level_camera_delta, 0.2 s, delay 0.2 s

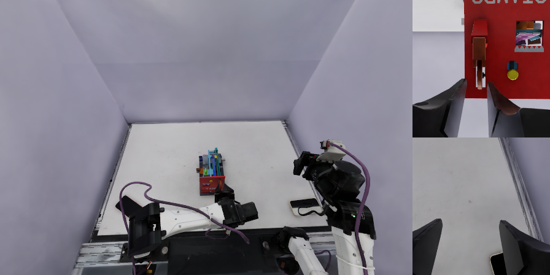R 385 555 310, 16 37 92, 99 0 -17, 68. L 70 712 271, -6 72 69, -100 -5 -3, 28. Camera 878, 0 79 62, 100 0 0

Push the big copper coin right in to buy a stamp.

R500500500500500500499 L498481490501498497501
